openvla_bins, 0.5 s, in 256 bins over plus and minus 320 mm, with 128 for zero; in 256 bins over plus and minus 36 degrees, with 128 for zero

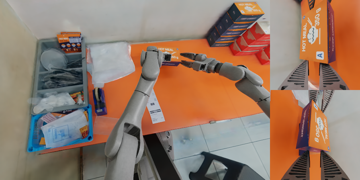R 308 -220 843, -57 -41 71, 6 -89 -46, 35. L 117 -234 815, 14 -33 93, -5 94 34, 36. Base. Camera 774, 9 -38 -92

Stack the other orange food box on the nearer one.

129 108 141 133 118 100 77 131 121 138 133 117 101 76 128 128 128
